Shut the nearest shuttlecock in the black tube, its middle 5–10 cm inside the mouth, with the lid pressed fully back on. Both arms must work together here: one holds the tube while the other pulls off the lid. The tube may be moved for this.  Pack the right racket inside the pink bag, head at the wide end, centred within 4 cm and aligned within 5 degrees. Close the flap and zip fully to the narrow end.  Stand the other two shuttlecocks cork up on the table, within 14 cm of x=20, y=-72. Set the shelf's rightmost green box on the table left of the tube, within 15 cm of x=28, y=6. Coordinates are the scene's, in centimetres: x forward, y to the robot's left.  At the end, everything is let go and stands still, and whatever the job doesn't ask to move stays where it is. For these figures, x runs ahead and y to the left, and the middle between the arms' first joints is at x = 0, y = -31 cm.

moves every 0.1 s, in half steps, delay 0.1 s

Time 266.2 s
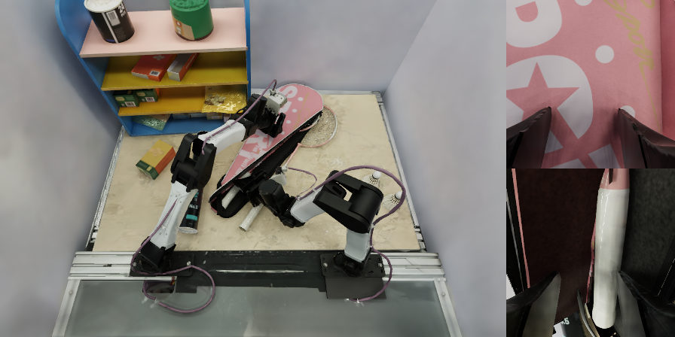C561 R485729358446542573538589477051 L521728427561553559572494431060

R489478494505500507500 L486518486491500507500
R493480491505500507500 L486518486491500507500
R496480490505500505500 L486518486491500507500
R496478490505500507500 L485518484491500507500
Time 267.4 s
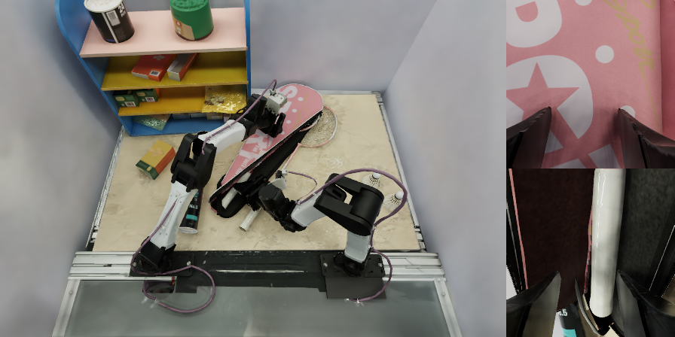C561 R485728355445541573538590478051 L521728427561553559572494431060

R494484503503500506500 L486516486491500507500
R496490501 L486518486491500507500
R496496501 L487518484491500507500
L487516484491500507500
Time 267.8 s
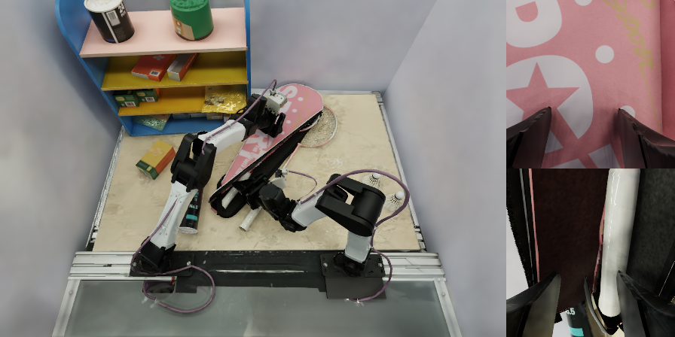C561 R484726355445539574536591479051 L521728427561553559572494431060

L487518484491500507500
L486516486491500507500
L486518486491500507500
L486518486491500507500
L477498469491500507500
L468478454491500507500
L451470433491506507500
L441462424493512507500
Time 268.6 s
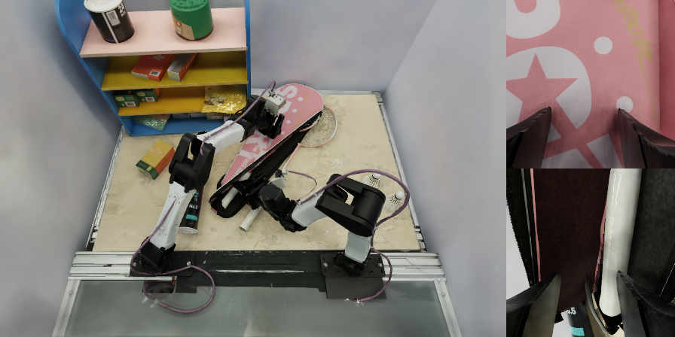C561 R484726355444539574535591479051 L519728424560555557572494431060

L454462442497514505500
L457460446502520502500
L457460446506526499500
L450458437506530497500
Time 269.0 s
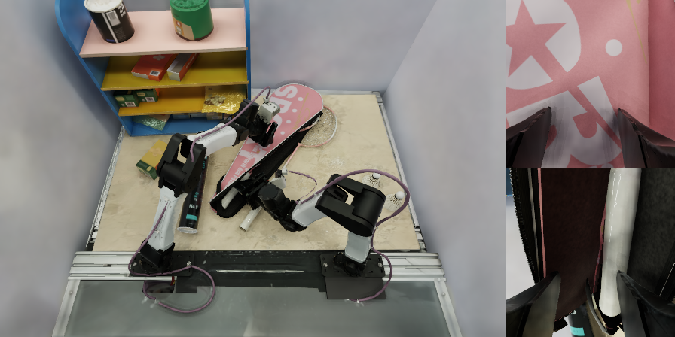C561 R484726355444539574535591479051 L511728413560561551568493427060

R497492505500500500460 L447454433508536497500
R493486507500500500460 L451454433508540497500
R493486507500500500469 L466452449509536494500
R493484509 L480452465509542494500
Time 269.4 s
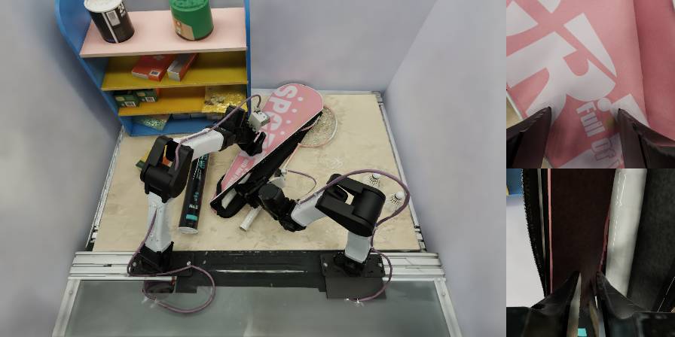C561 R483725356444538574534592480012 L500729402565564541558494419060

R493484509 L493452479509548493500
R492482511 L500452488509556493500
R488482516 L504450497509560494500
R489486520 L511454506509564493500
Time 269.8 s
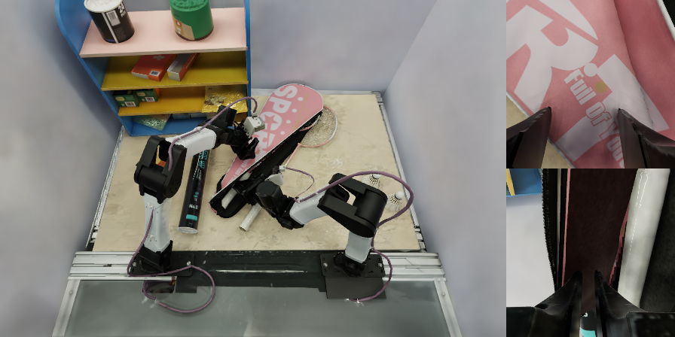C561 R481722357444536574533592480010 L496729398570566526541493409060

R487490522497500494500 L513454508511564492500
R490498524497500494500 L513458508513566492500
R489506522497498492500 L511460504513566492500
R492516524495498493500 L509476507513554490500
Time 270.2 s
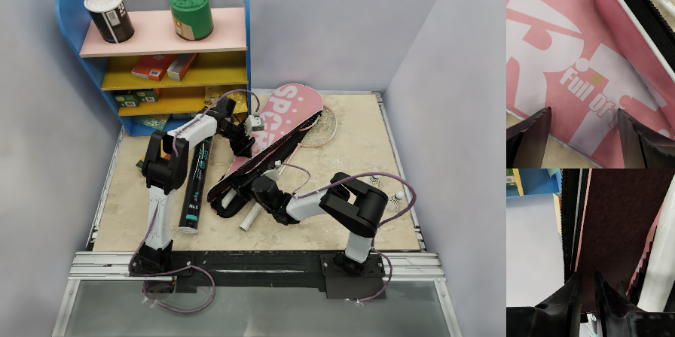C561 R477717360443534575531593481010 L495729399573568502511491401060

R489528522494498491500 L505492505510540488500
R508532497494496489500 L505504503510524488500
R526532470492496487500 L507514507509514491500
R537530450487494480523 L509512507507506493500
